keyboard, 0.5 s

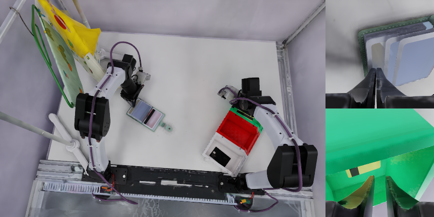R 405 905 274, 22 93 31, 50 -38 78, 13. L -140 941 302, 25 95 -18, 80 -31 -51, 0. Camera 966, 0 96 28, 100 0 0

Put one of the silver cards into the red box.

R> r14 x1
